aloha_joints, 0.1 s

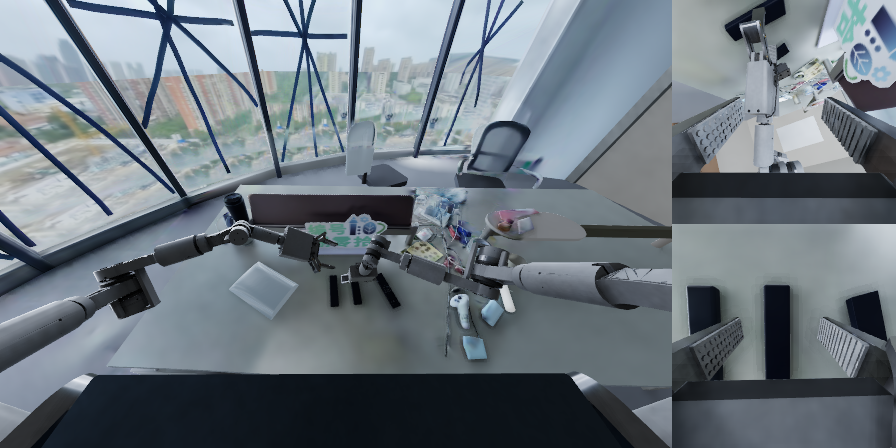R joints -53 93 45 -78 16 79 60, 503 -99 46, 35 2 -94, 7 -100 0, 77. L joints 42 77 -40 -88 -79 38 -127, 484 1 252, 8 -85 -52, 93 -12 34, 78. Torso joints 200. Base. Camera 58 -2 811, 73 0 -68, 0 -100 0
[0.736, 1.335, -0.706, -1.544, -1.370, 0.667, -2.211, 0.97, -0.918, 1.624, 0.779, -1.360, 0.283, 1.382, 1.049, 0.96, 0.200, 0.000, 0.000, 0.000]

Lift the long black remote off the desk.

[0.736, 1.335, -0.706, -1.544, -1.370, 0.667, -2.211, 1.00, -0.920, 1.591, 0.775, -1.423, 0.297, 1.405, 1.050, 1.00, 0.200, 0.000, 0.000, 0.000]
